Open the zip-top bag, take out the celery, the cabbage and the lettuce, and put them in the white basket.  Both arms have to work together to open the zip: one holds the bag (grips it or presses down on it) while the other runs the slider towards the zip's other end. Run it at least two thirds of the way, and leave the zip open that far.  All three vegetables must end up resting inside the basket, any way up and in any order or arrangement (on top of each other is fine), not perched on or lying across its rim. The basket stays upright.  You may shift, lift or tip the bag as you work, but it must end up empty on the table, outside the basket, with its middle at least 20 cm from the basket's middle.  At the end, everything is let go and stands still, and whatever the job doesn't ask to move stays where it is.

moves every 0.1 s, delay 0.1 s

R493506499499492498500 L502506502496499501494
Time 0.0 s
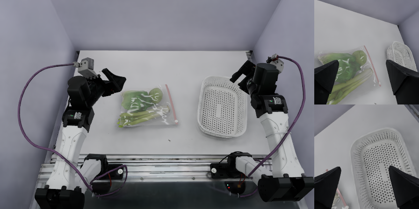C560 R593670379520548585584536460084 L459665377539519590580445477084

R486512497499484495500 L503511503492498503494
R480516496499477493493 L505516505489497504491
R478513496501474491493 L506514505487496505494
R477506497503472491491 L505509505489495506491
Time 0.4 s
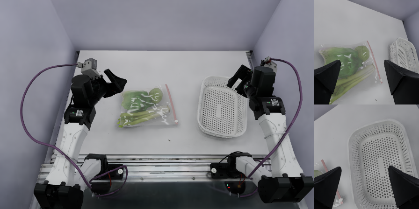C560 R590676377511553584590531468080 L460670377537528589582445483076

R477505499504471490495 L503506505489495506494
R476506499504470490493 L502508505489494506491
R476508499504470491500 L502510505488494506494
R475508498505469491494 L503511505488494506490
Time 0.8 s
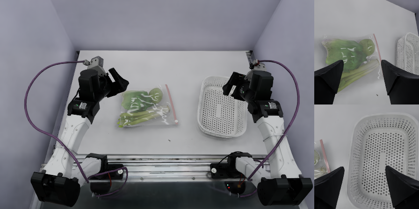C560 R584682376493555583597524492071 L462675379532541585585448493065

R476507498505469491500 L504510504488494505494
R475507498505469491494 L504509505488494505490
R475508498505469491500 L504509505488494504494
R475511499503469491493 L504509505488494504490
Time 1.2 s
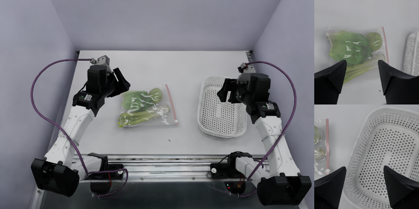C560 R577686374475557578597517519065 L464681380526555579589454502054

R474515498502469491495 L504510504488493504494
R473515497502468491493 L504510504488493505491
R472516495502468491500 L505509504488493505495
R472517493501468492494 L504509504488494505491
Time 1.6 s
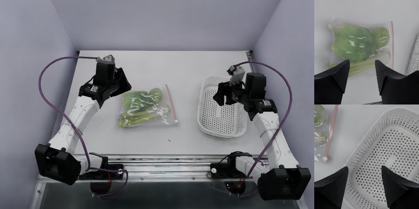C560 R572691374460559570590510543057 L465686382520566572591460512044

R473519491500468492500 L504510504488494505494
R473519490499468492494 L504511503488494505490
R473517490499468492500 L504511503488493505494
R471517490500468492493 L505511503488493505490
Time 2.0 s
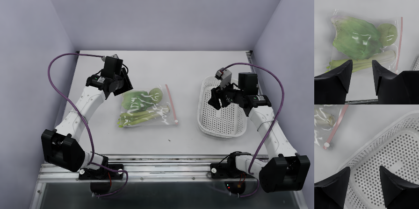C560 R565698372448565555575504566050 L467691383514576563592467520034

R469515491501468493500 L505511502487493505494
R468513492502468494488 L504511502487493505491
R468513493503468494491 L504512502487494505494
R469513494503469494493 L504512501487494506491
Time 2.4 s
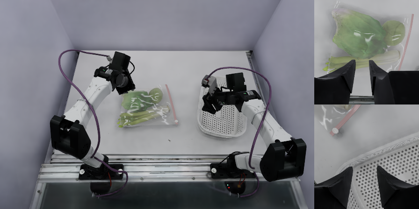C560 R557707369441572536553502585040 L469696385507584553593474528023

R470514494502469495500 L504513500487494506494
R471514494502469495500 L505512500487494506491
R473515494501470495500 L504513499486494507494
R473517492501470495500 L504512499486494507485
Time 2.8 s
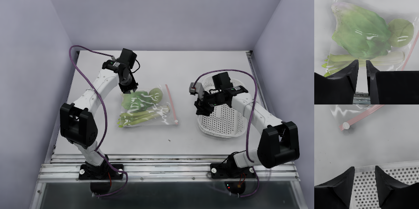C560 R549715367439578517528500596036 L470701387501591542593483534013

R474517492500471496500 L503512499487494507489
R481510494501478498500 L501508496490495506495
R484508495501482499500 L500505495492495505500
R486505496501486500500 L500501495494496504500
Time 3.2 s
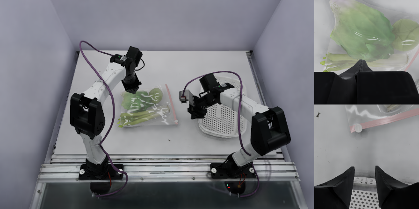C560 R543722365442582501503501600036 L472705388496595531592491539000

R485505496500488500500 L501500497495497504500
R485506497500490500500 L501500497496497504500
R487504499500492500500 L500501496496498504500
R489502500501493501500 L500500496496498504500
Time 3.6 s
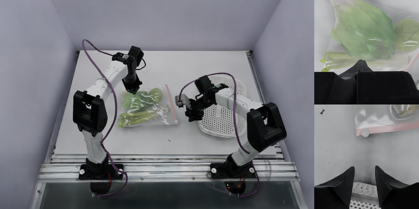C560 R540726363444583495493502600036 L472707388494596527591494541000

R489501502501493501500 L500499497497498503500
R489501503502494501500 L501499498497498503500
R489501503502494501500 L501500498497498503500
R490499504502495501500 L501499498497498503500
